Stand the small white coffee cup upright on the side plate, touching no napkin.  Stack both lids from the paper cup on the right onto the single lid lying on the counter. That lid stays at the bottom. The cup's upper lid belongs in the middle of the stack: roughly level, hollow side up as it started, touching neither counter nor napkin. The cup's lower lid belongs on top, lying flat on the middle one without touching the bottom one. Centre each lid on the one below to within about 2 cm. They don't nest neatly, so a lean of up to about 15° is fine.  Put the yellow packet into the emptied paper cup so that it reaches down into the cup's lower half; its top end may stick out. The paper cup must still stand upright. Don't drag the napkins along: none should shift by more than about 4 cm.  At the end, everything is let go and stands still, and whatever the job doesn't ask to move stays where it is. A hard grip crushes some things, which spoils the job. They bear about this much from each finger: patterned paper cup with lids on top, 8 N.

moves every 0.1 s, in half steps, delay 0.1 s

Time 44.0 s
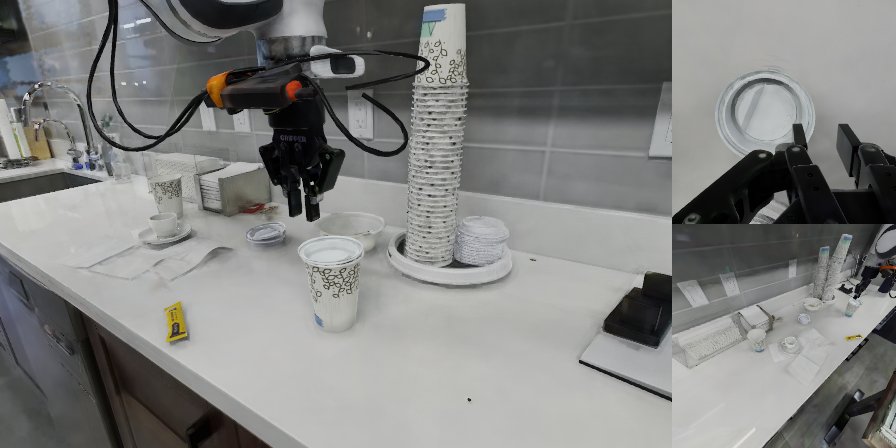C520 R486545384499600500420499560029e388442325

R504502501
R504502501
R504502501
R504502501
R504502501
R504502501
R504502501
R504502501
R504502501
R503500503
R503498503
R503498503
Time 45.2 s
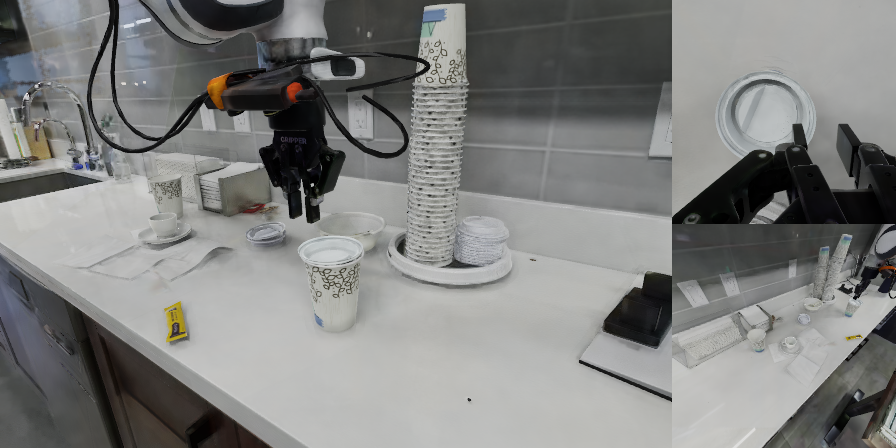C520 R486546383499600500420499560029e388442325

hold
hold
hold
hold
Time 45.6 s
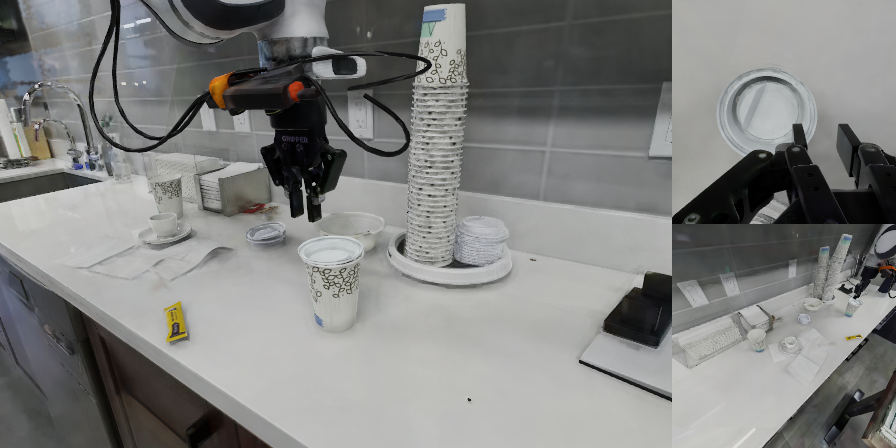C520 R487546384499600500420499560029e389442325

hold
R500516500
R500532500
R500550500
R500564500
R496562499
R495556497
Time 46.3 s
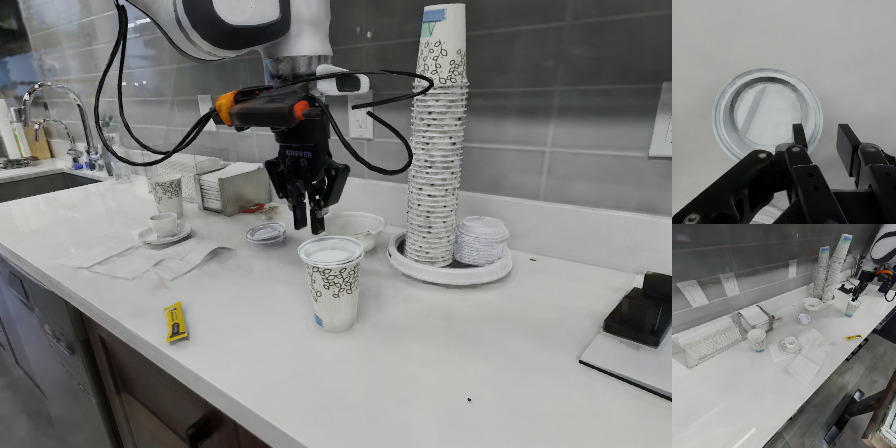C520 R487553384499600499420500560029e391443327

R493534496
R493516496
R492504498
R492500498
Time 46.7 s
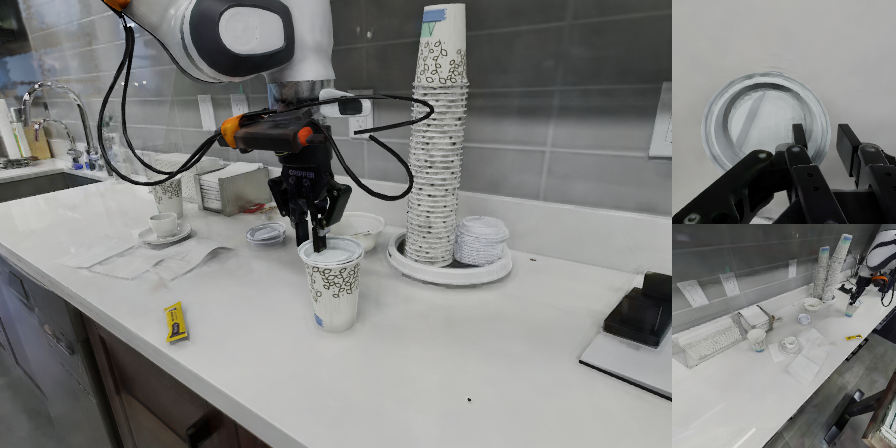C520 R488557384499600499420500560029e393444329

R491500496
R491500496
R491500496
R491498496
R492496498
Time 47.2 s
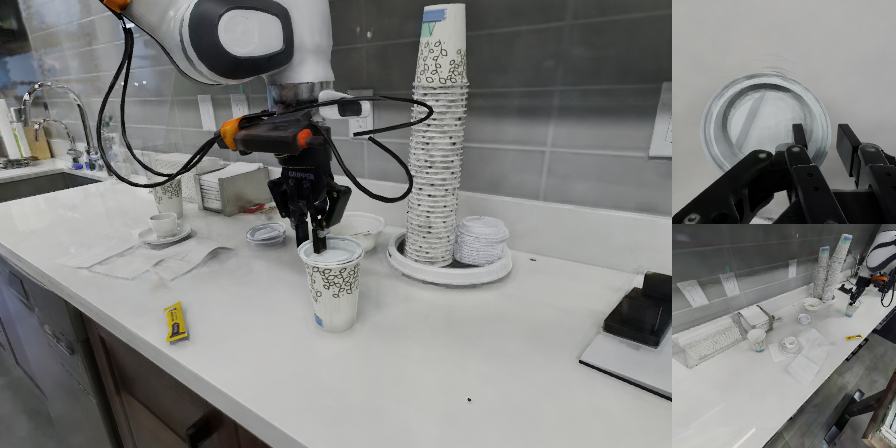C520 R487558384499600499420500560029e393444329

R494494499
R496496501
hold
hold
